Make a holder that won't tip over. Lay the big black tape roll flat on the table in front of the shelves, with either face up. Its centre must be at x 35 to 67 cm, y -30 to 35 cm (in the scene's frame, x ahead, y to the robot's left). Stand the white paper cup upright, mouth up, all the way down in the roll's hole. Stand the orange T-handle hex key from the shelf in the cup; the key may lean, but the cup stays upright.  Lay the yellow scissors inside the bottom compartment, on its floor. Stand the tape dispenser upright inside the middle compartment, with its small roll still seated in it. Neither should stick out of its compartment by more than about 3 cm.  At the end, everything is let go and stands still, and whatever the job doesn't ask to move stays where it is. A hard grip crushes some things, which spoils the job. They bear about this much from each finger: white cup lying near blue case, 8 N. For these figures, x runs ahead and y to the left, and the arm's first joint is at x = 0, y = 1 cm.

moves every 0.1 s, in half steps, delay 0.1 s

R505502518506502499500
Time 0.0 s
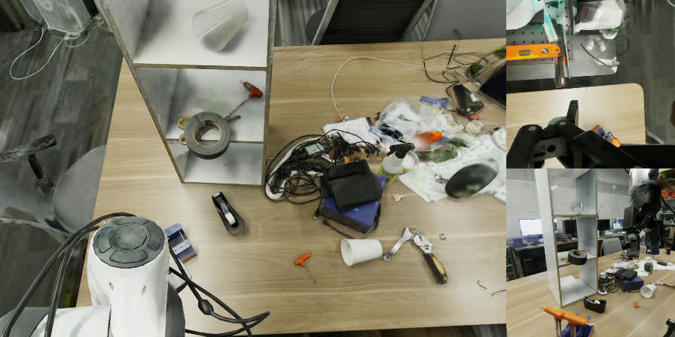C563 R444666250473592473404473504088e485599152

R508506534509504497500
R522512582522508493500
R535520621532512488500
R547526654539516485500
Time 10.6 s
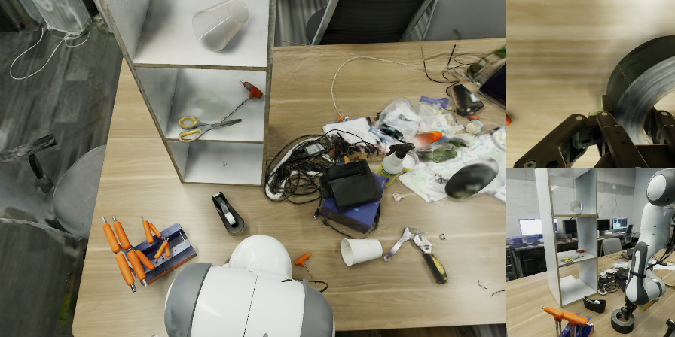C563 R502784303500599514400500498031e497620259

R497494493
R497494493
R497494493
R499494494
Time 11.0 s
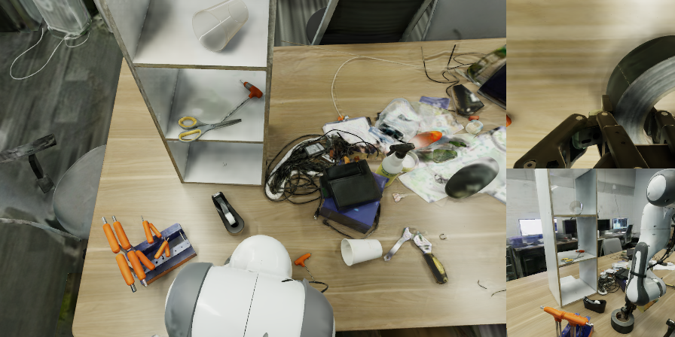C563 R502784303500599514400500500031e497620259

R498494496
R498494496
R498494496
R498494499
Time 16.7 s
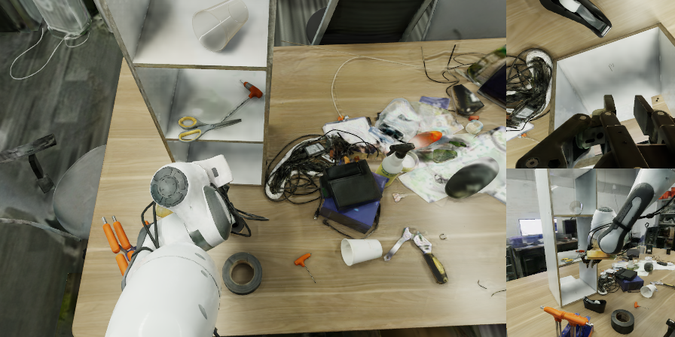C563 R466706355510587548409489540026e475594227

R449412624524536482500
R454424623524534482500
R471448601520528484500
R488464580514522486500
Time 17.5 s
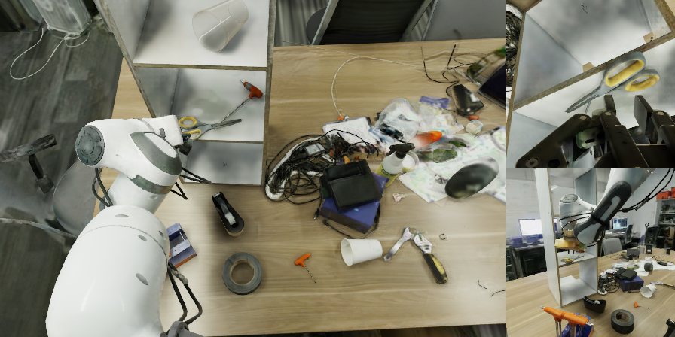C563 R453691376526578557418487555026e467599235

R523496505501506491500
R521496504500504493500
R517498504501504496500
R509500504
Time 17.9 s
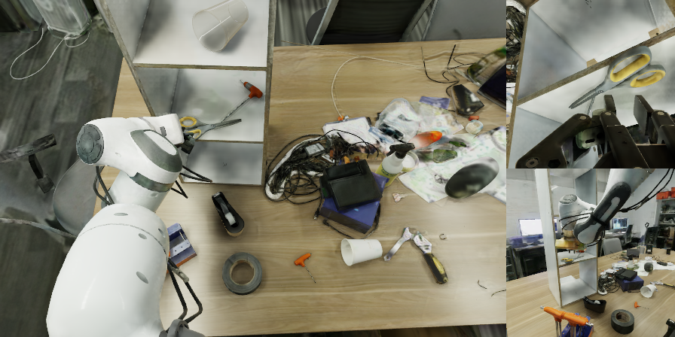C563 R455691377529577556418489557026e467599235

R506502502
hold
hold
hold
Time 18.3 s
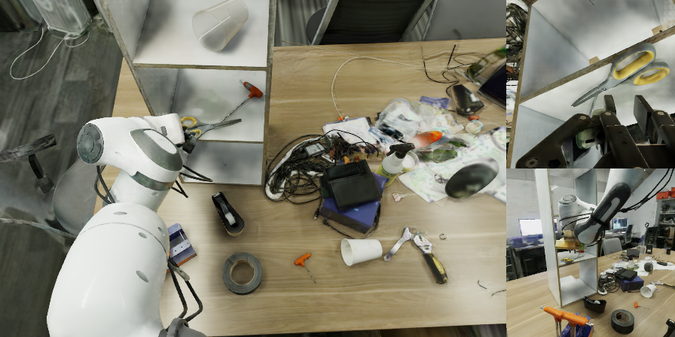C563 R456691377530577556419490557026e466600236

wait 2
R504506505
R506514509500504500500
R513534520499510502500
R515550532496516502500
R516564537496516502500
R512570539497514505500
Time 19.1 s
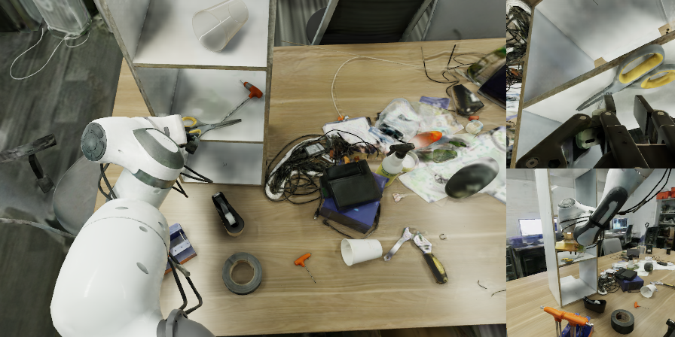C563 R458696380534577554422491562026e465602240

R506568530497510505500
R502562526499506504500
R498546518
R496532514
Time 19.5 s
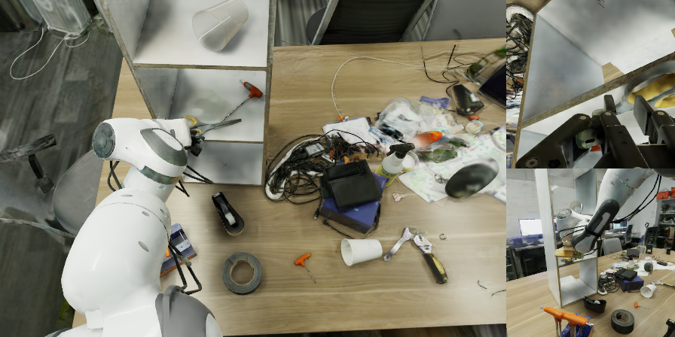C563 R460706383536578551425492566026e463607245

R492516512
R492506509
R491502506
R492502504
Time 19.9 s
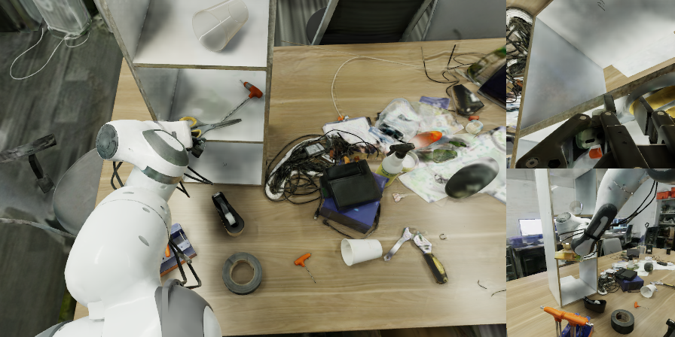C563 R460708384536578551426492566026e462609247

R492502504501498506474
R493504503499498504474
R496504499499500504477
R498504499498500503488
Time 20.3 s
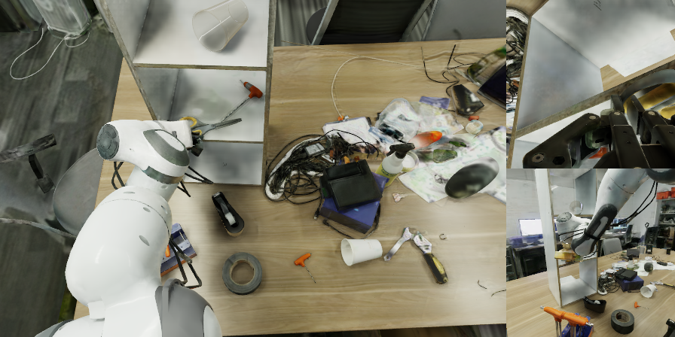C563 R459708384535578552425490566009e462609247

R498504499499500502492
R499504497497500501492
R499504497498498499492
hold
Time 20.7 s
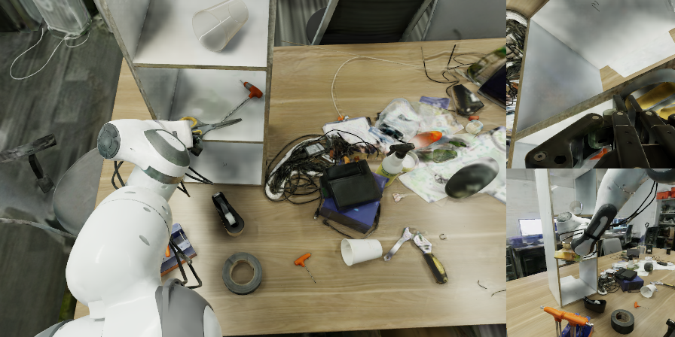C563 R459708384534578552426489566008e462609247

hold
hold
hold
hold
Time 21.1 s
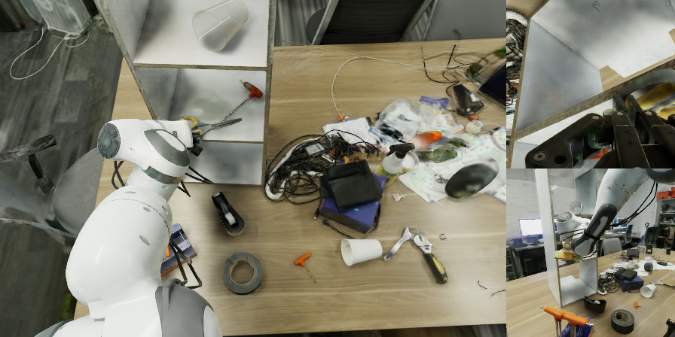C563 R459708384534578552425489566008e462609247

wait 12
R498492492
R498482484
R503466459
R506452432497498501492
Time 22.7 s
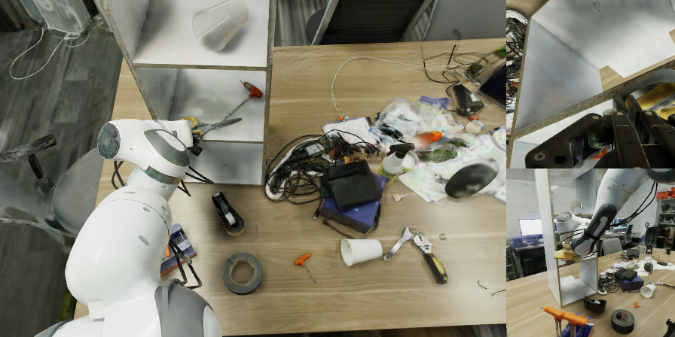C563 R459708384534578552425490565008e463607246

R517450387498494499492
R529448354498492499492
R541448333501490498492
R545448323503490499492
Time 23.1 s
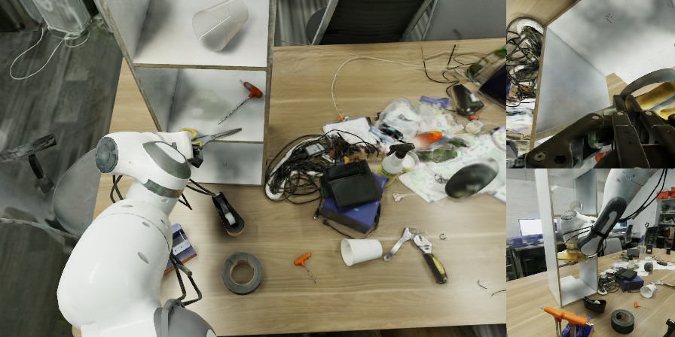C563 R461707369534580550422494563008e466601237

R541462337504490501492
R536478356504490501492
R528506392504490501492
R525528426506490499492
